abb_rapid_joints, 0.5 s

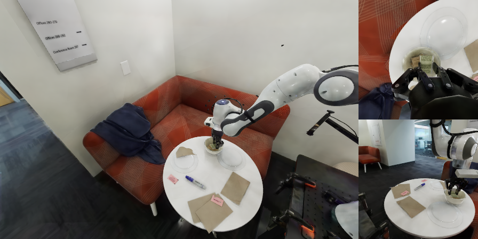R joints -30 56 19 -94 -25 143 -48, 634 -136 70, -4 4 -100, -74 67 6, 43. Camera 455 499 867, 45 -60 -66, -82 -57 -4
MoveAbsJ [-30.4,56.3,18.7,-93.9,-24.6,143.4,-47.6], vmax, fine, tool0;
g_MoveTo 43.4;

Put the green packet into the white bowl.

MoveAbsJ [-27.7,58.7,16.0,-91.6,-25.8,146.6,-45.0], vmax, fine, tool0;
g_MoveTo 3.8;
